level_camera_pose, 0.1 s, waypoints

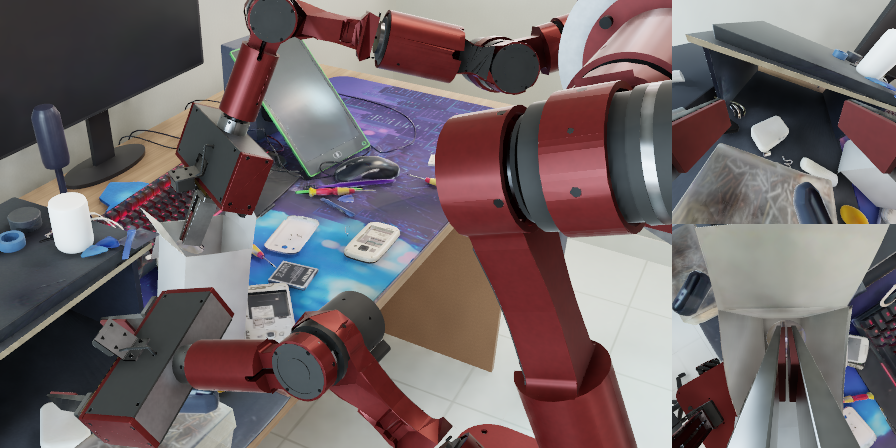R -180 544 866, -37 91 -18, -48 -2 88, 2. L -259 570 651, -81 38 45, 36 -28 89, 92. Camera 716, 0 52 85, 100 0 0
R455636466463591482452498588002 L435642413419538545536472589092

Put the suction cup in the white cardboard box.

R456651467468593483452499588000
